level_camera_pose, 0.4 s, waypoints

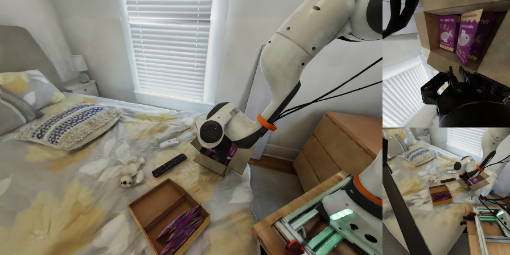R 106 488 582, 11 70 70, -41 67 -61, 28. Camera 624, 2 56 83, 100 -4 0
R526622396511570570459567439028

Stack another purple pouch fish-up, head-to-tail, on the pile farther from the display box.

R518609370488579561479558421028
